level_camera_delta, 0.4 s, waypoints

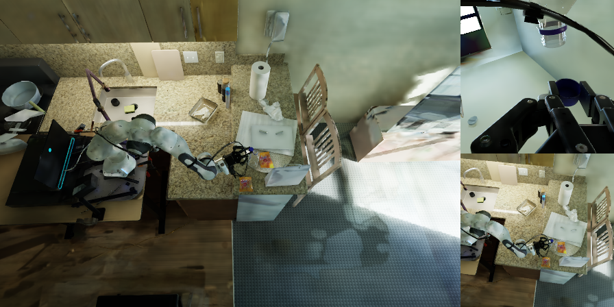R 121 1307 687, 90 -23 38, -42 -16 89, 29. Camera 1644, 0 89 45, 100 0 0

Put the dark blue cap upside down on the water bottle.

R534506507490501478471
